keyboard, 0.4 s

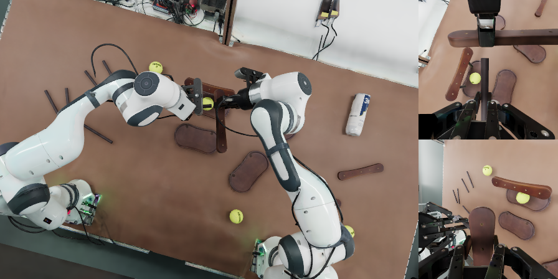R 51 1022 185, -65 76 -5, 76 65 4, 41. L -62 1055 188, 30 95 0, 2 -1 -100, 14. Camera 1436, 1 100 6, 100 -1 0

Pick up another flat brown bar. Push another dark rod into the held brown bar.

R> r1 s1 x40 L> d14 r3 w1 x13
